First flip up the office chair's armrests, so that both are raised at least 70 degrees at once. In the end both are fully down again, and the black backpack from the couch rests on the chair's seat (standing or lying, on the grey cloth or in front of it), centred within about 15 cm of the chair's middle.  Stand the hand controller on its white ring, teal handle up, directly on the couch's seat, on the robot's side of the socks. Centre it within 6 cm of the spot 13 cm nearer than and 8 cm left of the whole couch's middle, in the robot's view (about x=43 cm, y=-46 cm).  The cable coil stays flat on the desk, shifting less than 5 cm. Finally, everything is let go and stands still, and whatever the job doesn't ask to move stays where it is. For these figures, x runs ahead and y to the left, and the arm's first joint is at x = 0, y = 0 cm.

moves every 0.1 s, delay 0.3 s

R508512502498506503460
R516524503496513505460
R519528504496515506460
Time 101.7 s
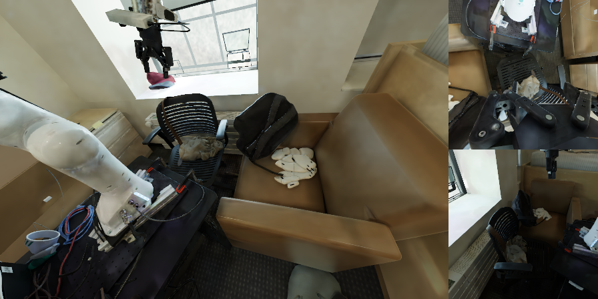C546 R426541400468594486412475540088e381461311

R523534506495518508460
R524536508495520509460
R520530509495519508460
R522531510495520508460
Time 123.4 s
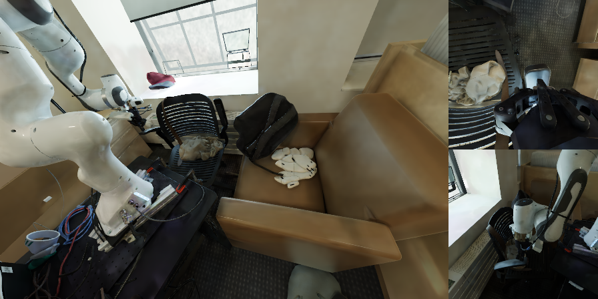C546 R339626439490599502403489521000e371476365

R497538487500498505500
R497536488500498504500
R498535489500498504500
R498530491500498503500
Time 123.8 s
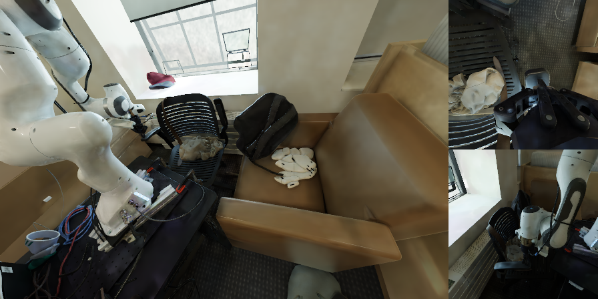C546 R338633433487599502403487521000e371478368

R497526492
R498522495
R498519498
R499518500
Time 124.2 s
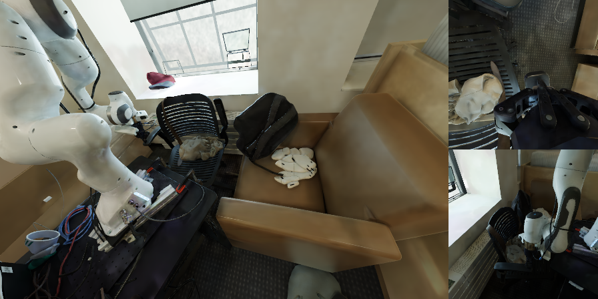C546 R337642429484599502404484521000e373483375

R499518501
R499516503
R499513504
R505489506500498502500
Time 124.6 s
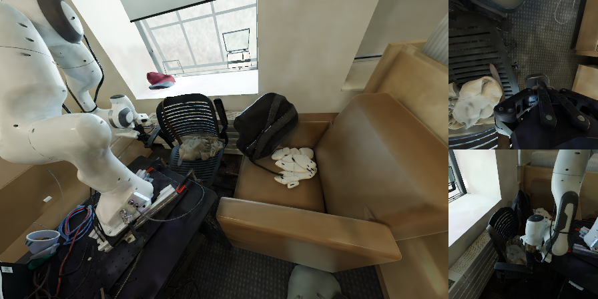C546 R337645427483599502404483521000e373485377

R511465508500498504500
R522446509500499506500
R532433507500498506500
R547435505500498506500
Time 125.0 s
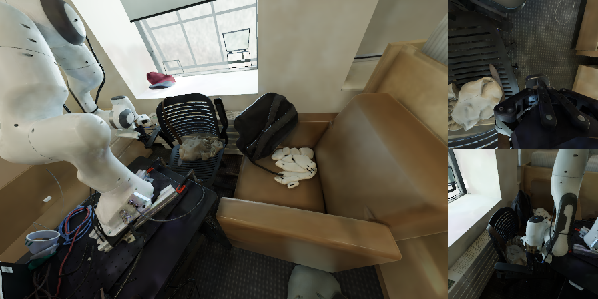C546 R337646427483598502404483521000e374485377

R557442503501497506500
R556458502501497505500
R552471502501497505500
R544480503501497505500
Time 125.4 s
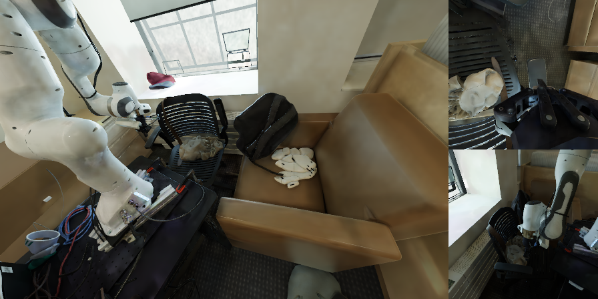C546 R346629433477597504405476521000e384476367

R525488501500496505500
R524489503500496505500
R526487506501497506500
R532484511502497506500
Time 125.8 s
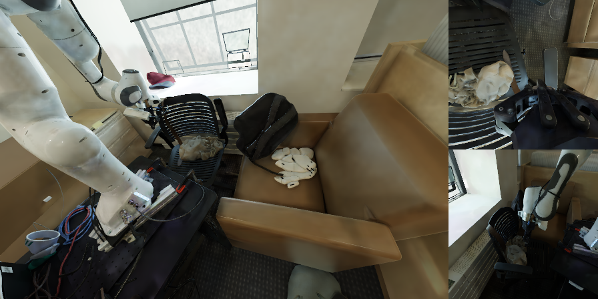C546 R364620435474596506406473521000e390470358

R524485511502497506500
R526485513502497506500
R528485514502497506500
R534483515502497507500
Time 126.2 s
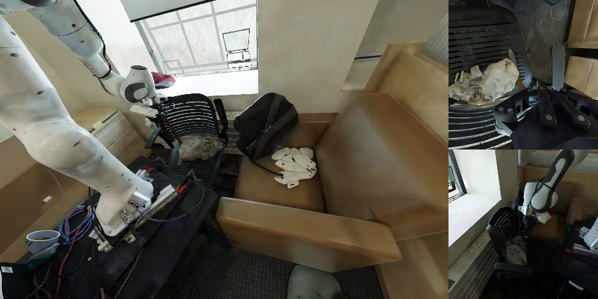C546 R374618435472596506406471520000e393469355

R527486513502498506500
R530486514502498507500
R531485515503498507500
R536484517503497507500
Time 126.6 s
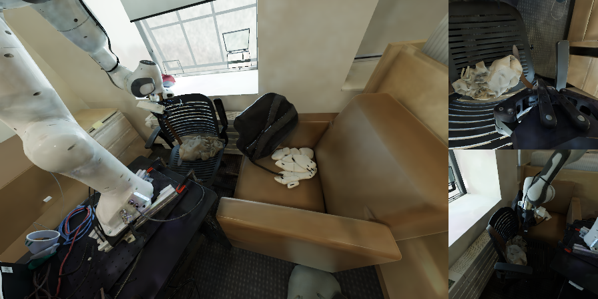C546 R384615437469595506407469519000e395469353

R527486515503497506500
R529486515503497507500
R530487516503497507500
R536486517503497507500
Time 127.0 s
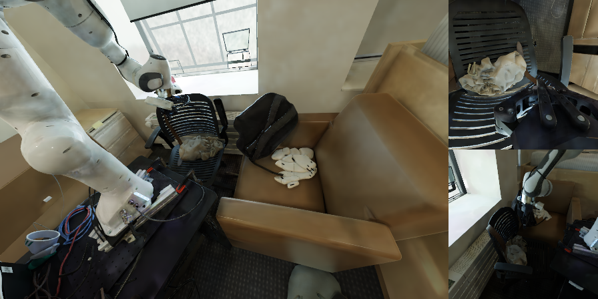C546 R394611440467594508408466519000e398469352

R528490516503497506500
R531491517503497507500
R533492518503496507500
R539490519503496507500
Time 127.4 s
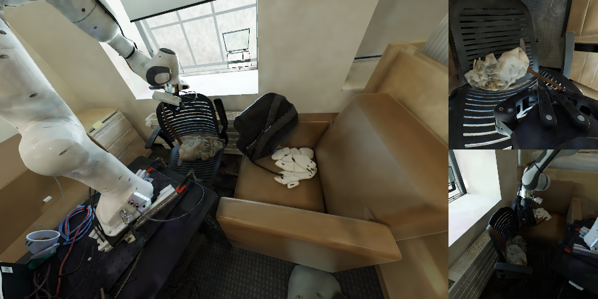C546 R403608442464593509409463519000e401469351

R531493517502496506500
R533494517502496506500
R535494518503496507500
R540492520503496507500
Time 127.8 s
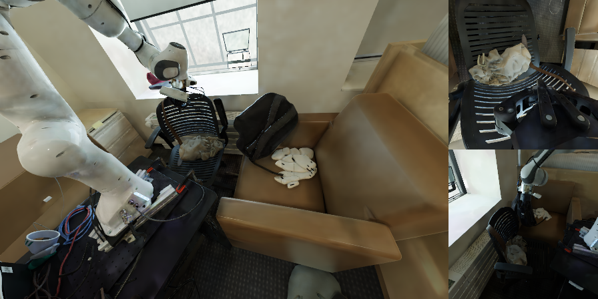C546 R414604444461591511410460519000e405470351

R533494517503496506500
R535494518503496505500
R536494519503495505500
R539493520504495505500
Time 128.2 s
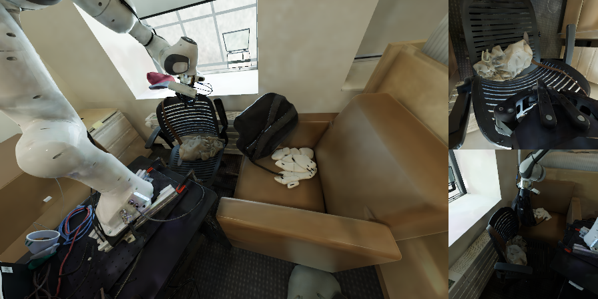C546 R425600447458590512412456518000e409472352

R533495518503495505500
R530497517503496505500
R526498516503496504500
R523498516503495504500
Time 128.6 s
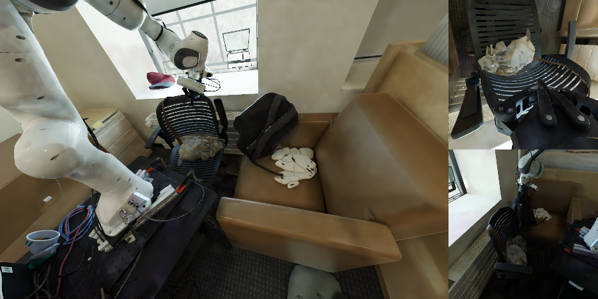C546 R435597450456589513413454518000e414474353

R521499514503495504500
R518499513503495504500
R516501512503496503500
R514501511502496503500
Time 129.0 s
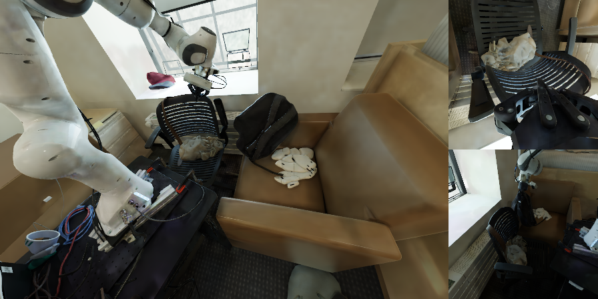C546 R441595453454588514414452517000e418477355

R512501510502496503500
R512501509502495503500
R512501509502495503500
R510502508502496502500
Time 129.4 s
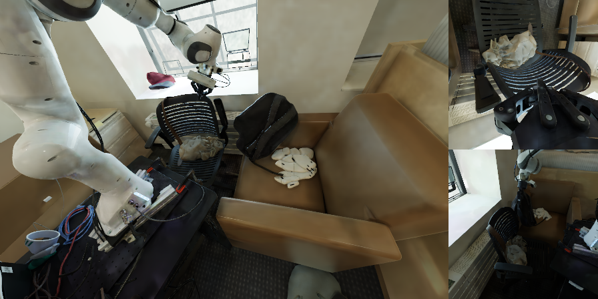C546 R446594454453587515414451517000e420479356

R508503507502496502500
R505504506502496502500
R504504506502496502500
R503504505502496502500
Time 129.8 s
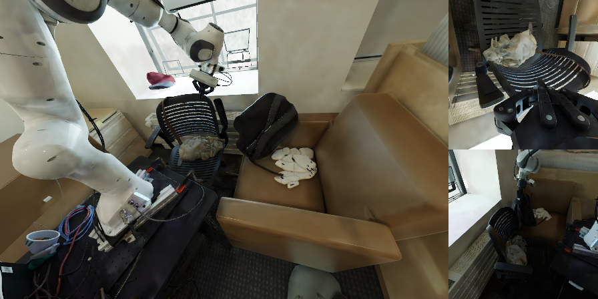C546 R448593455452587515415450516000e422480356

R503504505502496502500
R503504505502496502500
R502503505501497501500
R500502504
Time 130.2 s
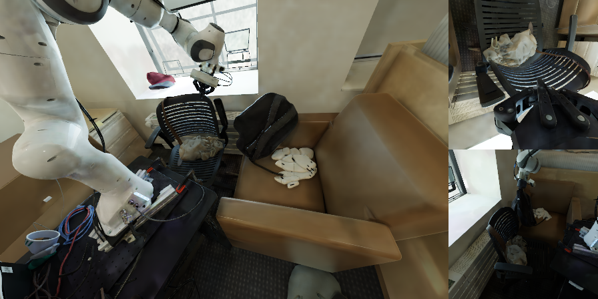C546 R449593456452586515415450516000e422480356

R499500503
R498499502
R498498500
R499498499
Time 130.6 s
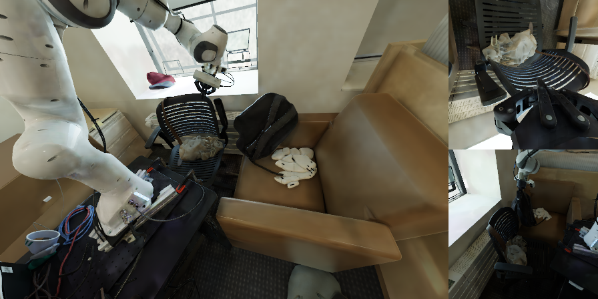C546 R450595457450586515415449512000e424482358

R500498498
R500499498
R500498498
R499498498
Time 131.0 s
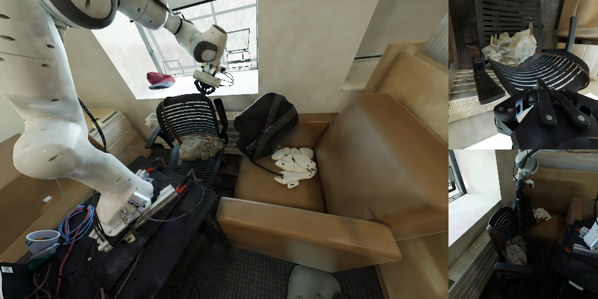C546 R449595457450586515415449511000e424483358

R499498498
R499498498
R509498509501501501500
R519497520
R529497531502500503500
R527501531501500503500
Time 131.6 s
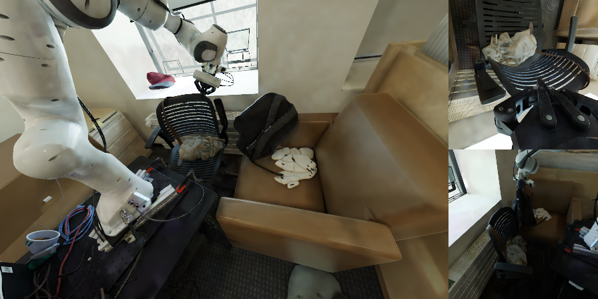C546 R450595457451586515415449511000e424483358

R530506535501500503500
R533510538500501503500
R536510542500501503500
R532509536
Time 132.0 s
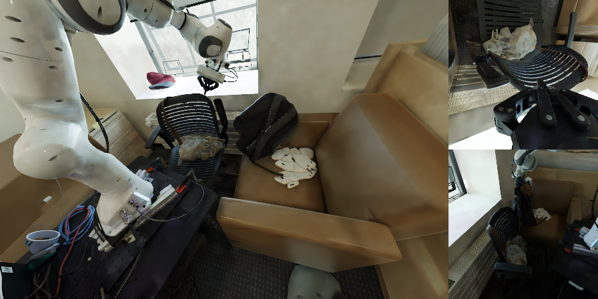C546 R455591463449585517416447510000e427487361

R531521534501499501500
R531532532502498499500
R527534528502498498500
R520543518502496496500
